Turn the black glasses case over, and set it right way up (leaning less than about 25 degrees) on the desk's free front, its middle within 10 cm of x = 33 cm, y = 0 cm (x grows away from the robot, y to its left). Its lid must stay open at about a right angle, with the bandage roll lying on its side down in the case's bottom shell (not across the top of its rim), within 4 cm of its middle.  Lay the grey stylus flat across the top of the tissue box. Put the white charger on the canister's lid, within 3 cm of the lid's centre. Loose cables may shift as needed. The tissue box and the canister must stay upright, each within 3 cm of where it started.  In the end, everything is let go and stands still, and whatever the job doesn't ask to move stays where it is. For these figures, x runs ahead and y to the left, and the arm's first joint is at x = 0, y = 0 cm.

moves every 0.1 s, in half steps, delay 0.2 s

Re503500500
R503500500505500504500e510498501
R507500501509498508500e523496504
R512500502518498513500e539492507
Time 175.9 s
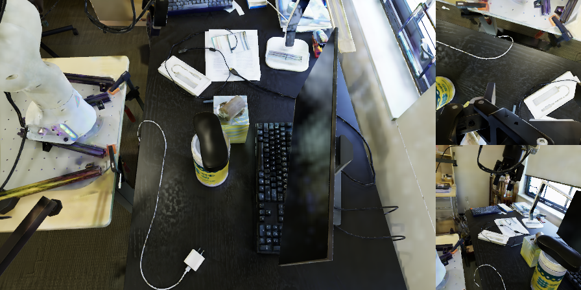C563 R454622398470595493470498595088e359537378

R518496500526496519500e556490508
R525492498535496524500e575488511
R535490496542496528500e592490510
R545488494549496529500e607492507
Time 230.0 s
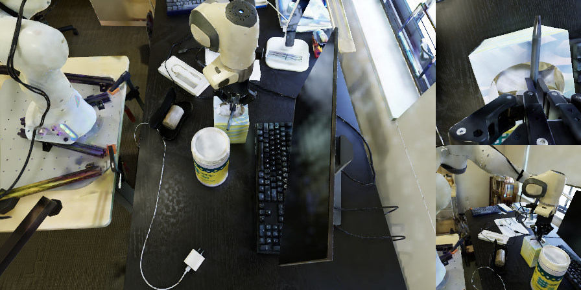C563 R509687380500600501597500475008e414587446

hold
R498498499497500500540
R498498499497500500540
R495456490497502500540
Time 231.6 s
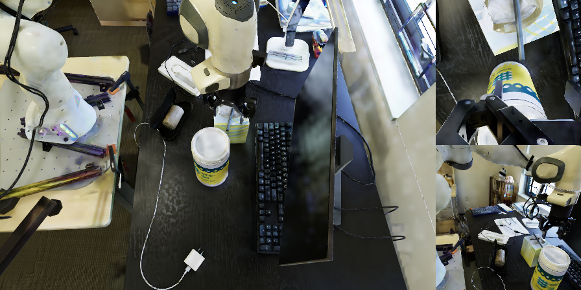C563 R504667357501600497592498462072e418582441

R479472451507512501500e526500482
R479478448507510501500e529502478
R478482442506508500500
R476482430504508501500
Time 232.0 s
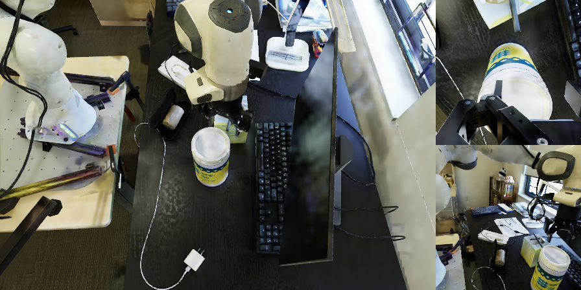C563 R500663346500600497589499455072e422581438

R483484446504506501500
R481488442504506501500
R482492438506506500500
R482496429506506500500
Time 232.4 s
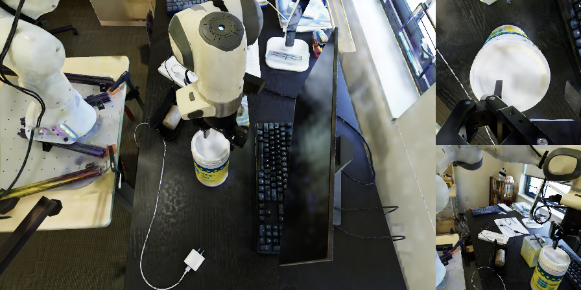C563 R497662335500600497587498450072e427581434

R489496446506502500500e537510466
R491502443506502500500e541512461
R494510439
R493516431506502500500
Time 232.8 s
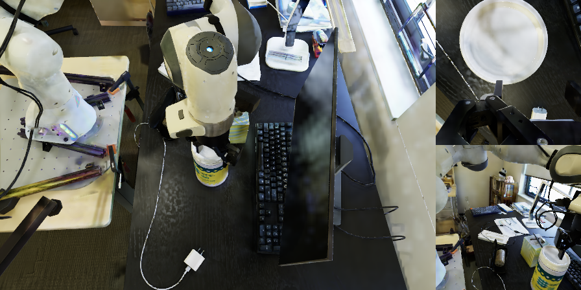C563 R492662324500600497585499447072e431581429

R500514448
R501516440
R502520436503500497500
R500524426503502497500
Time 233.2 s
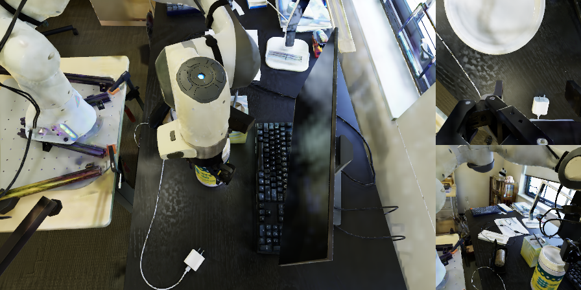C563 R488664314498600498583500445072e437581422

R505520441
R503522434
R503522429
R499526418501500496500e544534435
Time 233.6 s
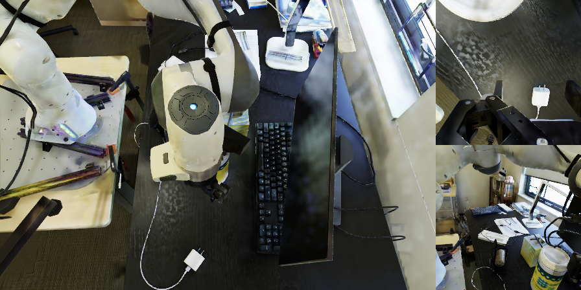C563 R485667304498600499582501443072e442582415

R503522434e537532447
R501524428500502497500
R498528425
R495532417500502500500
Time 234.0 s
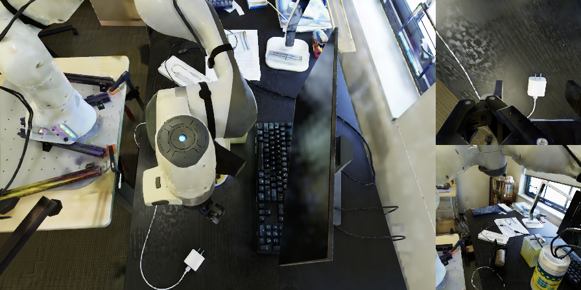C563 R483670294499600500582500442072e446583407

R499528431
R495534425
R495538422498500499500
R495544414
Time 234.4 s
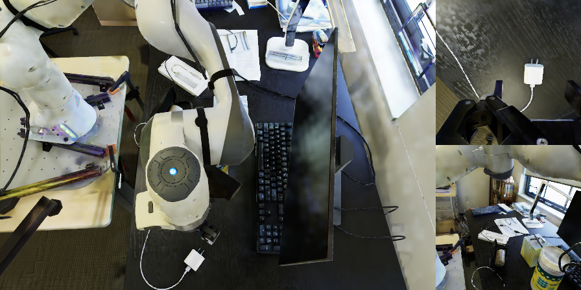C563 R480673284499600500580501440072e450585398

R497536432
R500554442500500500500
R506572450
R508586454e526570457
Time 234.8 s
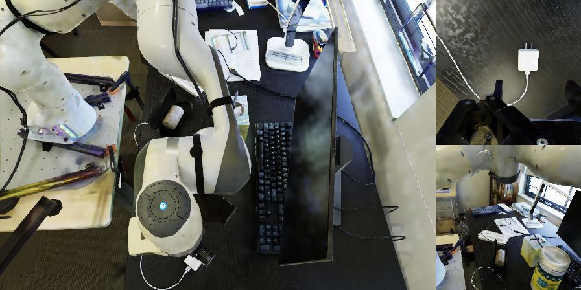C563 R477677274500600500580500439072e452588389

R506572463e522566468
R507570477
R510562488
R514560496
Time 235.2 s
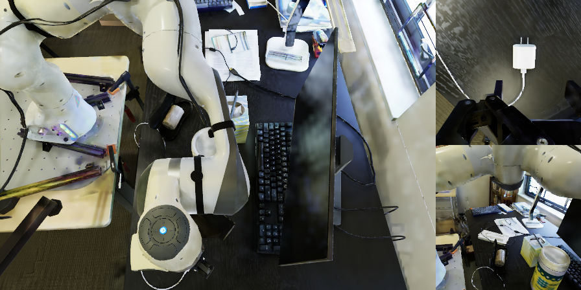C563 R477686269500600501579500439072e454592384

R511554499
R508548497
R507542495
R505538494
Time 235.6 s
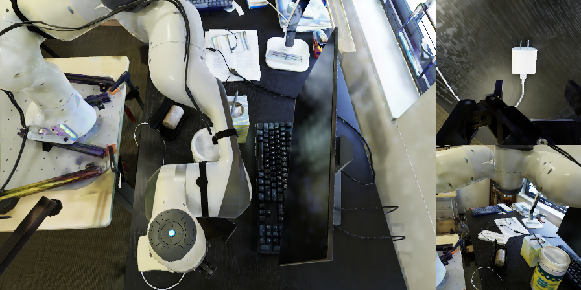C563 R478692269500600500580500439072e456597383

R505536494
R505536494
R505536494
R504532493
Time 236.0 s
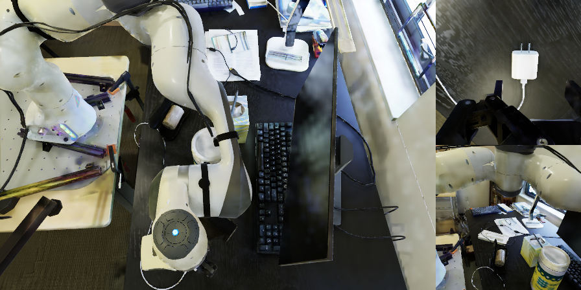C563 R479696270499600500580500440072e456598384

R504526493
R502522491
R502520491
R502518491
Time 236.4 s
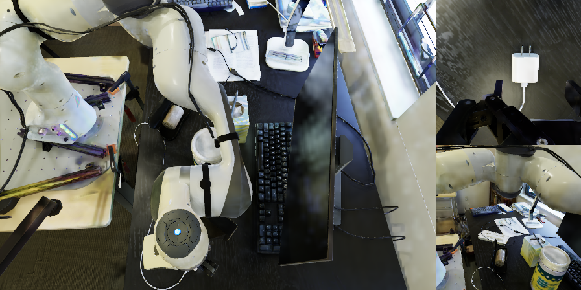C563 R479698270499600500580500440072e456599384

R502518491
R499518492
R500514494
R500508497
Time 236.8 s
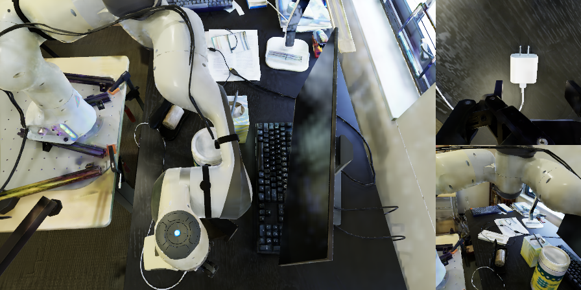C563 R480699269500600500579500439072e457601383

hold
R502496504
R500494506
R500494506
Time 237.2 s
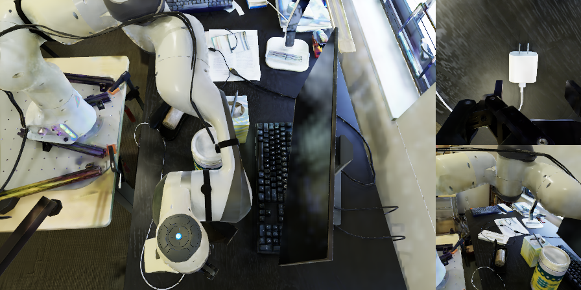C563 R479701268499600499580500440072e457603383

R499494504
R499494504
R499494504
R499494504
R499494504
R500496503
R500498503
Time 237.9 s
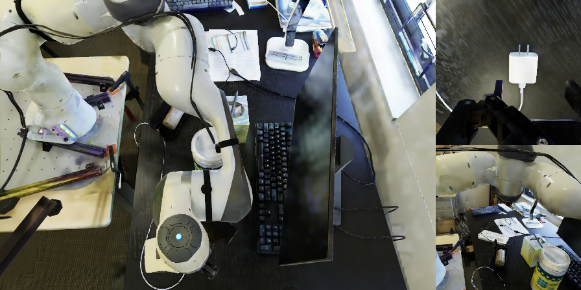C563 R480700269499600500580500440072e457603383

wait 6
R497500503
R492530503500502500494
R489552504500504500494
R486568504
R488568495
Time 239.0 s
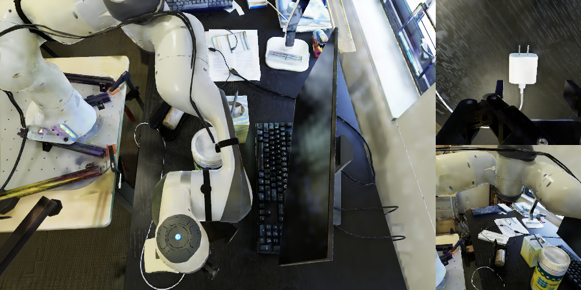C563 R480701269500600501580500440068e457602383

R489562485493502502500
R493554481492502503500
R494546479492500503500
R495540478493500502500
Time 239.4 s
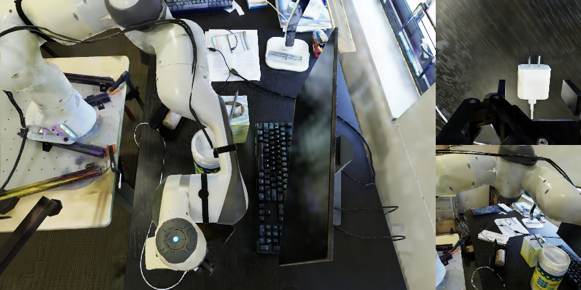C563 R478709272501600503579501438066e457604382

R499538476493500502500
R498536475492500501500
R501536474492500501500
R501536474493500502500
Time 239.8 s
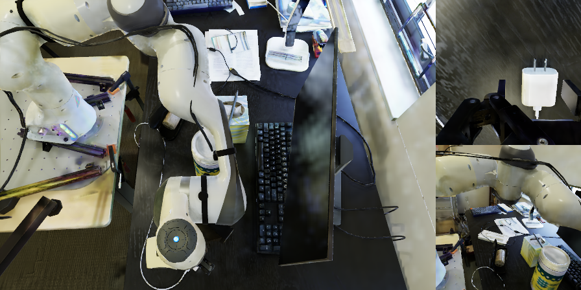C563 R478713273501600503578501438066e458606382

R501532474492500503500
R501526474492500503500
R502522473493500502500
R501520474493500502500
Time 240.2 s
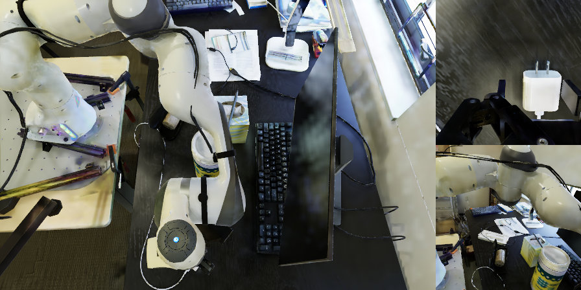C563 R478715273501600503579501438066e458607382

R501518474493500502500
R501518474493500502500
R500516479493500502500
R500512484
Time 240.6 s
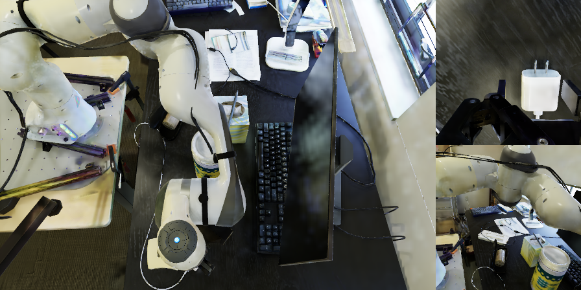C563 R478716272500600502579501438066e458608381

R499508492
hold
hold
R502496501
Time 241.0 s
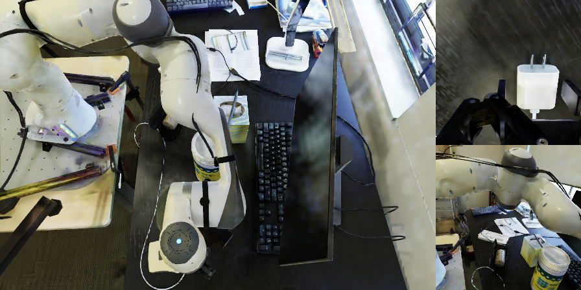C563 R478718269499600499579500439066e458611381

R500494503
R500494503
R500494503
R502496504
R500496503
R500496503
R500496503
R500496503
R500496503
R500496503
R499496502
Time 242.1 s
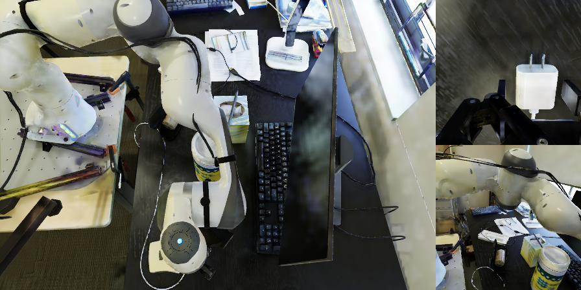C563 R478718269499600499579500438066e458611381

R497498503
R496498502
R496500502
R496500502
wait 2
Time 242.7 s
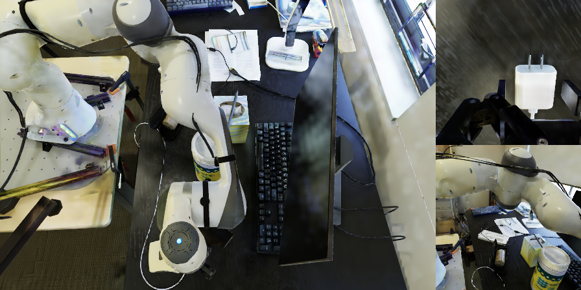C563 R478718269500600499578500438066e458611381

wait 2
R500500503502498501460
R500500503502498501460
R500500503502498501460
R500500503502498501460
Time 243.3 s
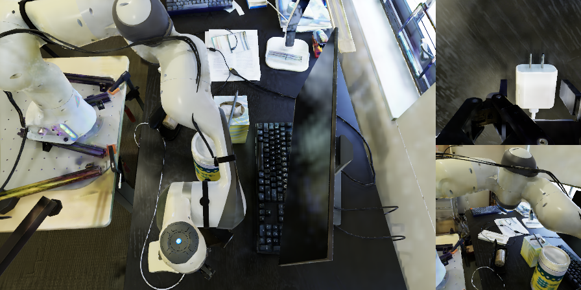C563 R478718269500600499578500438057e458611381

R500500503502498501460
R499500502502498501460
R500500503500500500460
hold
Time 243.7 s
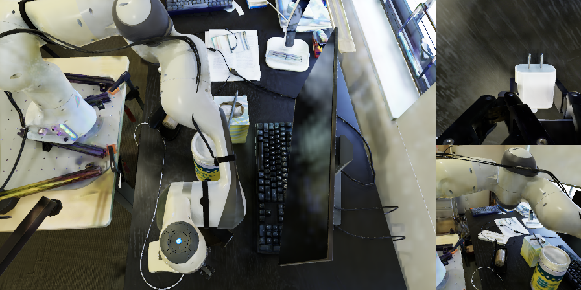C563 R478718269500600499579500438042e458610381

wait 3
R499454502
R499408504
R503370524
R509352545
R514356573
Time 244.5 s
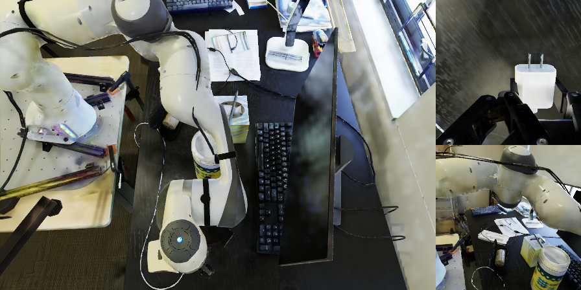C563 R478712269499600499579500439042e458608383

R516366592
R515374600
R515378602
R515378600
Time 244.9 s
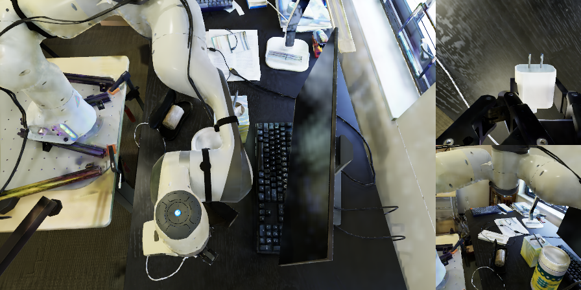C563 R480690278499600499580500440042e455597392

R516376595e453454592
R518378596e450462589
R520380596
R522402595
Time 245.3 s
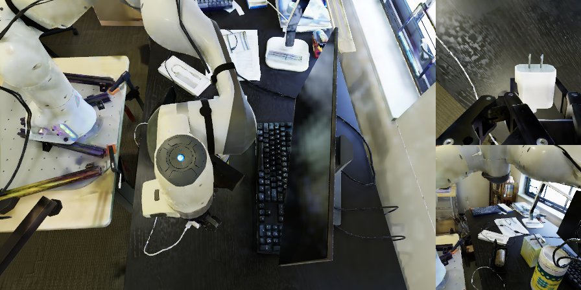C563 R482673293499600500580501439042e448589407

R524422592
R525438587
R520456559
R521468562
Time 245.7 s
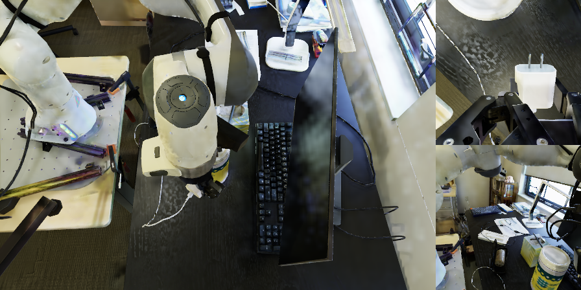C563 R484659307499600501579501439042e441585418

R523474569e469520555
R525476582e464526564
R523476562493502499490
R526480565491502498490
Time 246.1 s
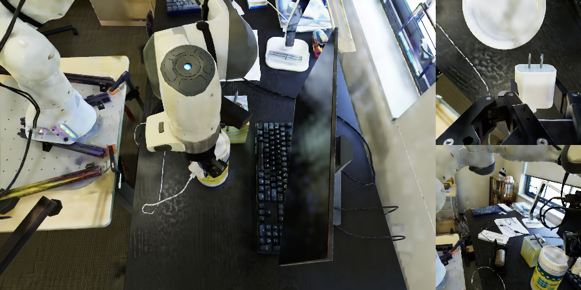C563 R485656320499600503579503439042e435584426

R527486570491502498490
R527490576491502498490
R526488559490502497490
R526502543490504497490
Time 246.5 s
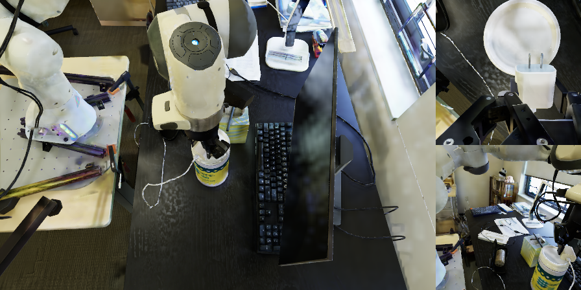C563 R487656329498600504579504439042e431585432

R524514528491504495490
R524520518491504495490e495554530
R524522512491504495490e499552526
R525520505491504495490
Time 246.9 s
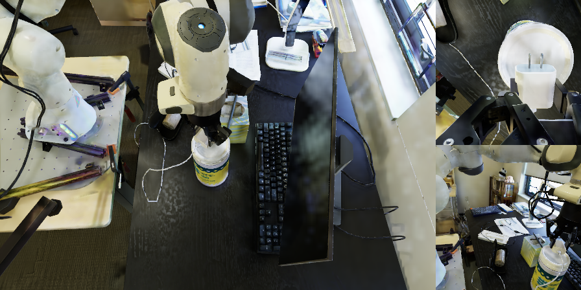C563 R488658337497600503579504439042e427587437

R524518502491502495490
R524516499491502495490
R525514498491502495490
R527512496490502494490
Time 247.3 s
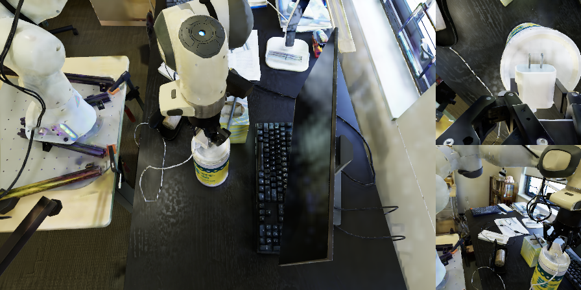C563 R487663339497600504579505439042e427590439

R526512494490502494490
R528510492490502494490
R528504489490502494490
R528498489488500492490
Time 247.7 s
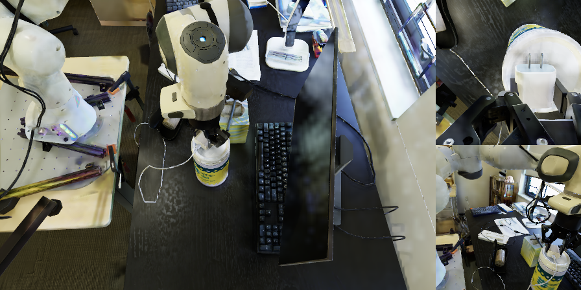C563 R487665340497600504579505439042e427591439

R529494488488500492490
R529494488488500492490
R529494488488500492490
R523496491491500495490
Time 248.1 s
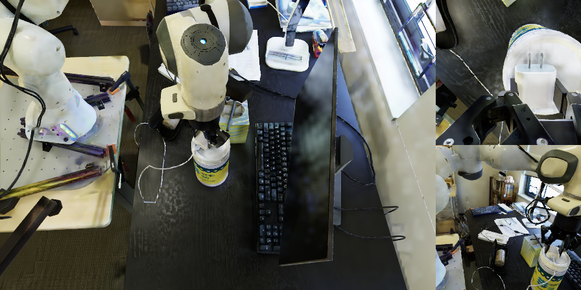C563 R487666340497600504579505439042e427592439

R517496496493502496490
R510498498
R507498498
R503498500
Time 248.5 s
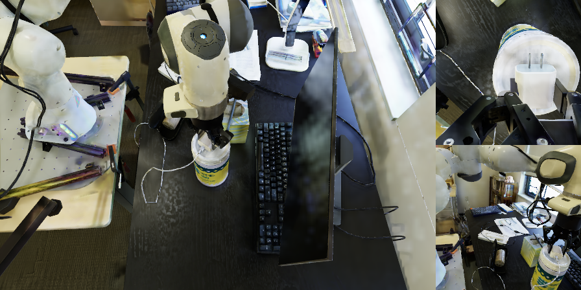C563 R490666338500600500579500439042e427594440

hold
hold
hold
hold
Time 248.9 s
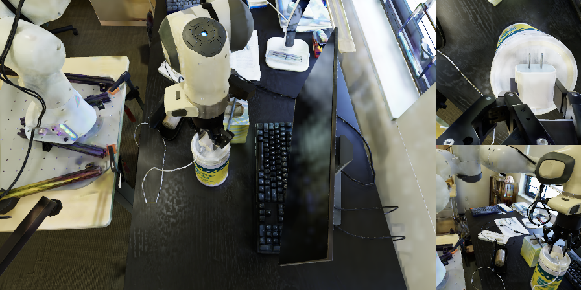C563 R490666338500600498578499438042e427595441

hold
hold
hold
hold
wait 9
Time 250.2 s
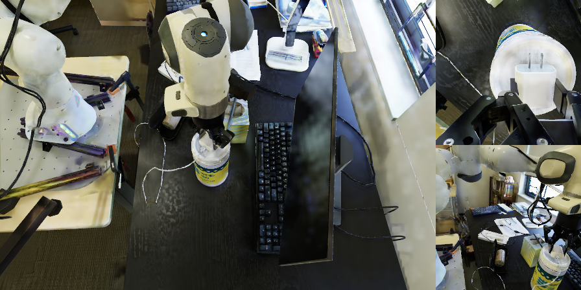C563 R491665338500600499578499438042e427595441

hold
hold
R497500500500498503540
R497498500500498503540
R497498500500498503540
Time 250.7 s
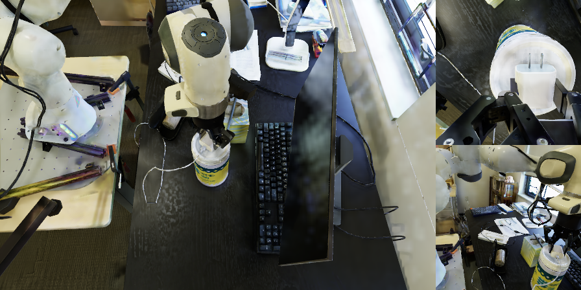C563 R491665338500600499578499438042e427594441

R497498500500500503538
R494462500500500503528
R494426500502500501518
R490394502500500500508
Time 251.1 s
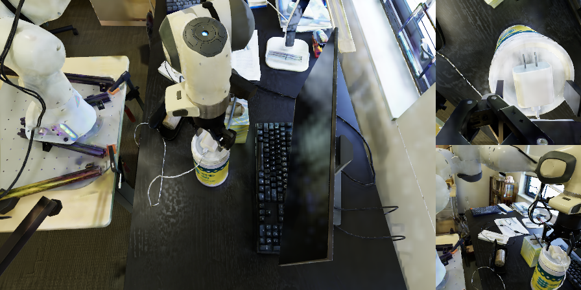C563 R491665338500600499579499438075e427594440

R486380504
R476380506
R469384508e488470495
R478422513e491482498
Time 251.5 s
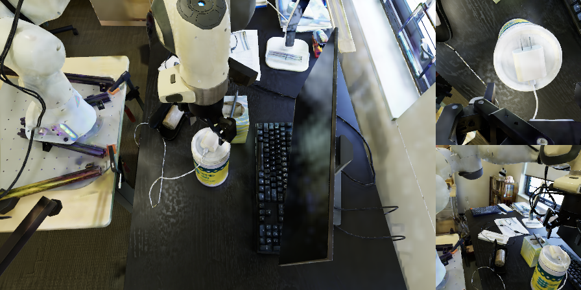C563 R489650337499600498579499438088e426591440

R488460514
R498490512
R501504511
R501506511
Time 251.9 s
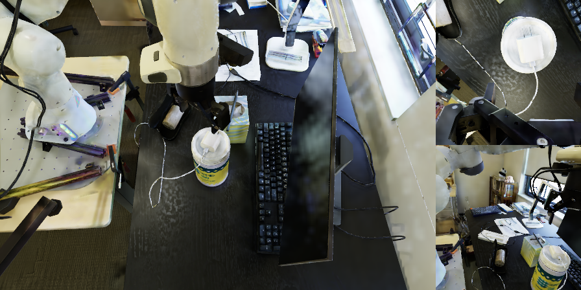C563 R486637337501600499577499437088e425587439

R501506511
R501506508
R500506506
R499504504
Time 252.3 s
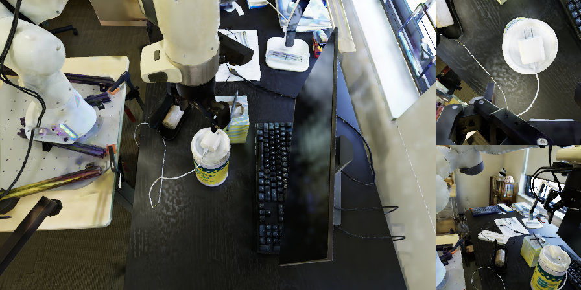C563 R486637337500600500578500437088e425587439

hold
hold
hold
hold
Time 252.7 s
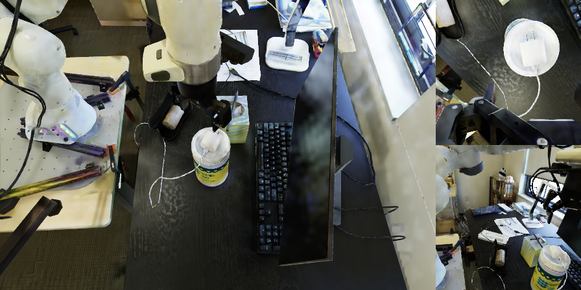C563 R486638338500600500579500438088e424587439

hold
hold
hold
hold
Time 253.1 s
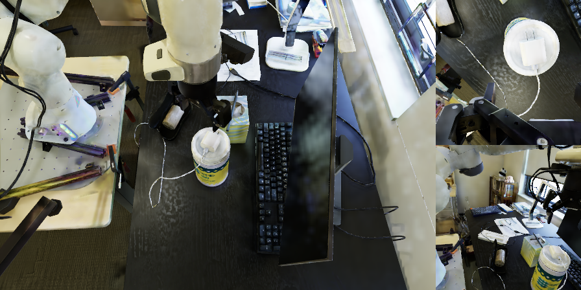C563 R486638338499600499579500438088e424588440

hold
hold
hold
hold
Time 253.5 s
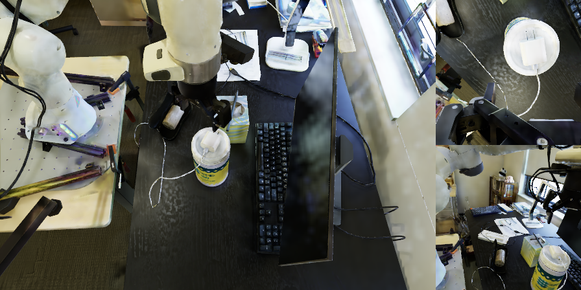C563 R486638338499600499579500438088e424588440

hold
hold
hold
hold
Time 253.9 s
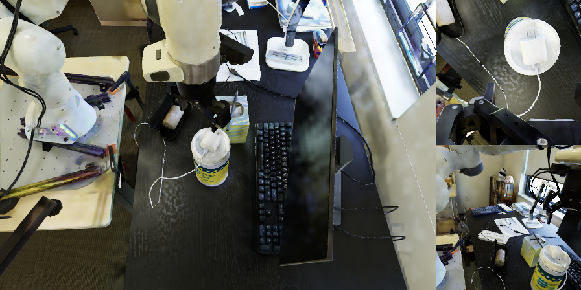C563 R485638338499600499579500438088e424588440

hold
hold
hold
hold
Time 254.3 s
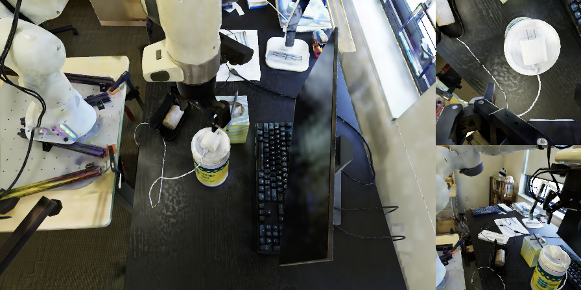C563 R485638338499600499579500438088e424588440

done
